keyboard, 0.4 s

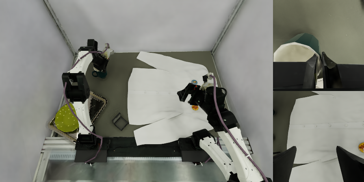R 244 704 389, -24 44 87, 92 39 6, 87. L -252 832 657, 31 89 33, 76 -3 -65, 7. Camera 949, -3 86 50, 100 3 0

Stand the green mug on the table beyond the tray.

L> f14 s6 k1 x7
